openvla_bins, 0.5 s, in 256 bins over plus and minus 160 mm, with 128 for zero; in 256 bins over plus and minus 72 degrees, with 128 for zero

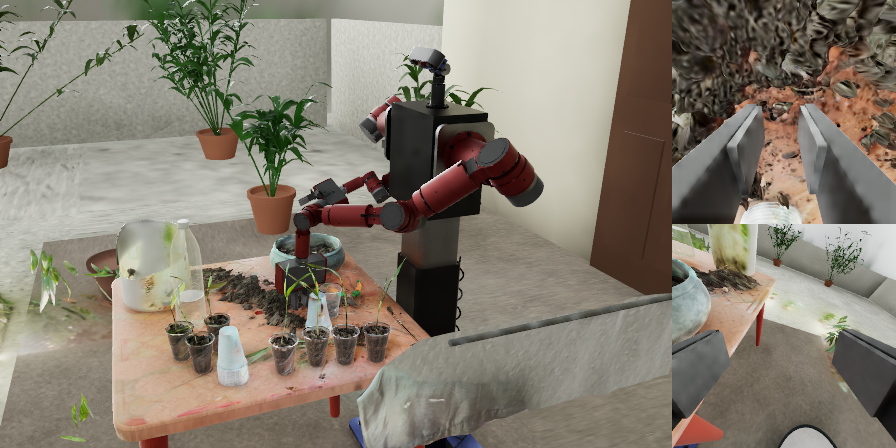R -111 -61 2330, -88 44 -18, -43 -57 70, 78. L -110 237 1842, -6 90 44, 85 -18 50, 25. Camera 879, 0 -94 -34

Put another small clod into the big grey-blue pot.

128 128 128 128 128 128 254 128 131 129 128 128 128 75
